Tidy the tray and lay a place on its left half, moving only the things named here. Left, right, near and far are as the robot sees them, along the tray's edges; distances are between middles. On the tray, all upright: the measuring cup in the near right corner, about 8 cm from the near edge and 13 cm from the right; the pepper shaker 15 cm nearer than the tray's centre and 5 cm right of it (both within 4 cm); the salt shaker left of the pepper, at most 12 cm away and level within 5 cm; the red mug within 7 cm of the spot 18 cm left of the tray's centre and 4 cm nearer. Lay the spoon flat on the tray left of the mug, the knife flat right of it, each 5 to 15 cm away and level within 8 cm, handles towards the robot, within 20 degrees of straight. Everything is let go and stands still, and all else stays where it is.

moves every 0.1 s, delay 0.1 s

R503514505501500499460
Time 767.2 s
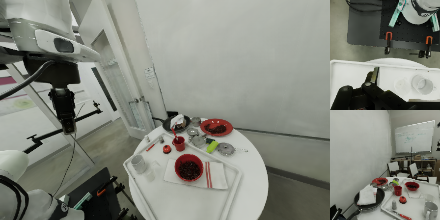C523 R430522302472595484428490568084e343462262

R505527510502500498460
R508540515503500497460
R508546517503501497469
R507548519504501497479
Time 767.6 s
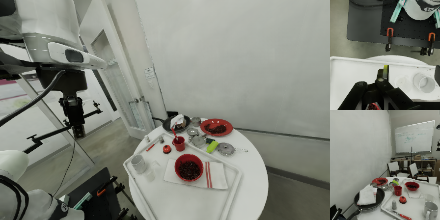C523 R432528304474595485427491568056e343462262

R507548520504502497488
R507547520505502497500
R507547521505503497500
R507547521505503497500
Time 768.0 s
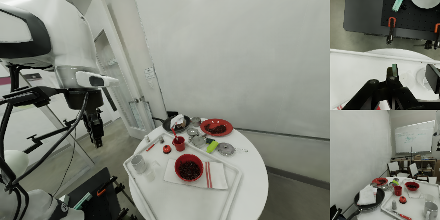C523 R435542308477596487426491567039e345462263

R506547521505503497500
R506546521505503497500
R507546521505503497500
R507546521505503497500
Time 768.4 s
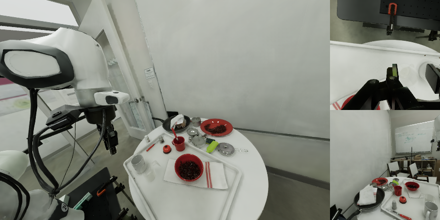C523 R437556313480598490426492567039e348460265

R507546521504503497500
R507546521504503497500
R508546522504503497500
R508546521504503497500
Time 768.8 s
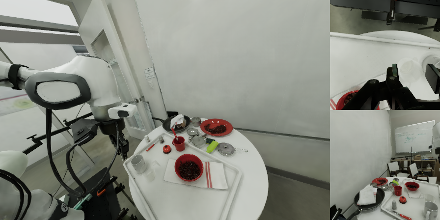C523 R439569318484598494426492567039e353459268

R508547521504503497500
R508547520504503498500
R509547520504503498500
R509547520504503498500
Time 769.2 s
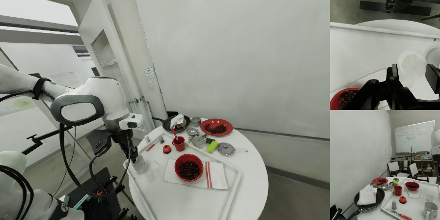C523 R442585324487599497426492567039e362457275

R510547520504502497500
R510548519504501497500
R510546518504501497500
R508535513503500498500
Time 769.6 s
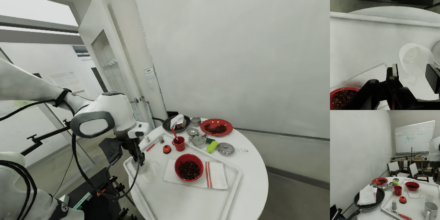C523 R444598330491600501427493568039e372457283

R508530510
R508525509503500499500
R508522510503500498500
R509519509503500498500
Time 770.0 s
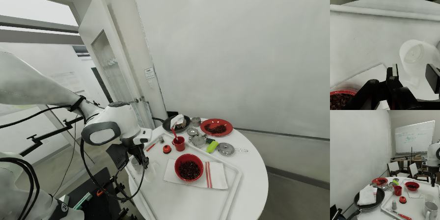C523 R445606332492600502428492568039e379458290

R508514507
R507512507
R508510507
R508509507
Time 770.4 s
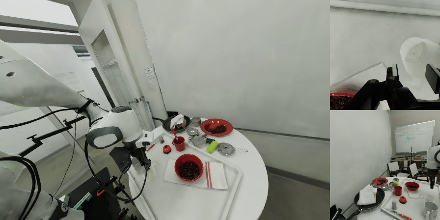C523 R446610333493600503428492569039e383459295

R507509507
R507510507502499498500
R506509507
R505507506
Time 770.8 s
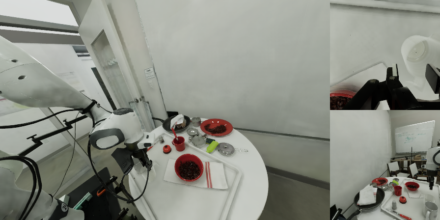C523 R447613334493600504428492569039e385460297

R504504506
R504501505
R505500505
R504499505
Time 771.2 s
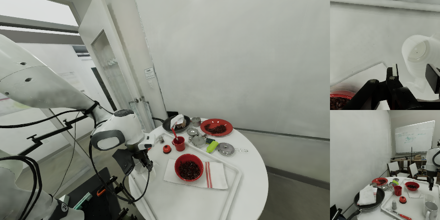C523 R447614335494600504428493569039e386460299

R504499505
R503500504
R502500502
hold
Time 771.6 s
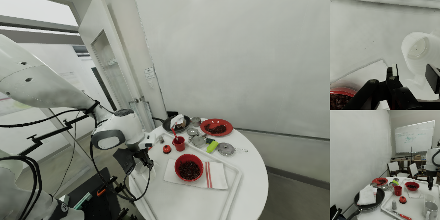C523 R448614336494600505427492568039e386460299

hold
hold
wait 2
R499515500
R497529500
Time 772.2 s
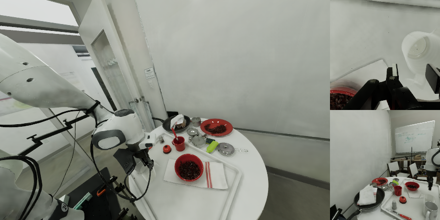C523 R448614336494600505427492568039e387461300

R496542500
R496547499
R499538497
R503531497
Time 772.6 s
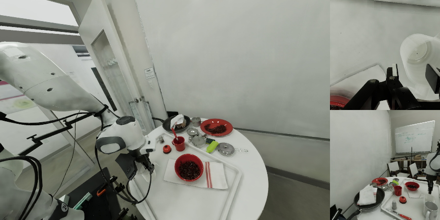C523 R446624337495600506427492568039e392464307

R505524498
R505518499
R504514499
R504508499
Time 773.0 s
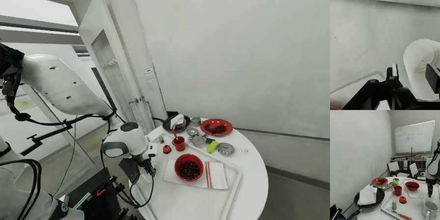C523 R445632337494600505427493568039e398469313

R503504499
R503501499
R503499499
R503499498501500500460
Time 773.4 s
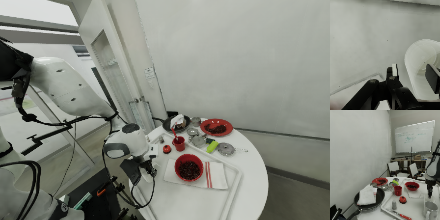C523 R446633337494600505427493568039e400470314

R502499498501500500460
R502499498501500500464
R501499499500500500474
R500499500500500500483
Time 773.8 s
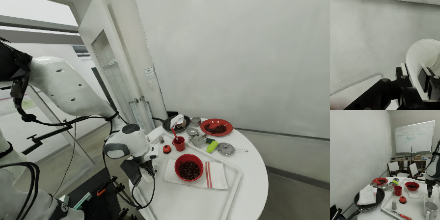C523 R446633336494600505427492568012e401470313

R499499501500500500493
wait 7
R500493500
R500487500
R501482498
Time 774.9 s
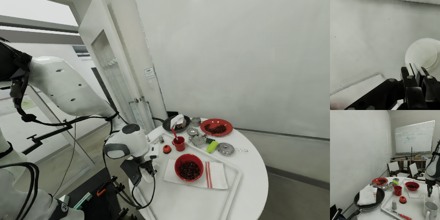C523 R447633337494600505427492568004e400470313

R501479496
R497482495
R494487496
R492491496
